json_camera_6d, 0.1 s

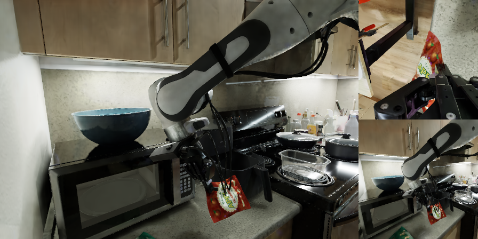R 89 203 521, 45 89 2, -55 26 79, 3. Camera 468, -3 -99 -15
{"arm": {"position": [0.089, 0.203, 0.521], "rotation": [-0.702, 0.366, -0.610, -0.552, 0.260, 0.792], "gripper": 0.003}}

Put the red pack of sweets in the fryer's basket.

{"arm": {"position": [0.113, 0.129, 0.547], "rotation": [-0.669, 0.379, -0.639, -0.646, 0.129, 0.752], "gripper": 0.000}}
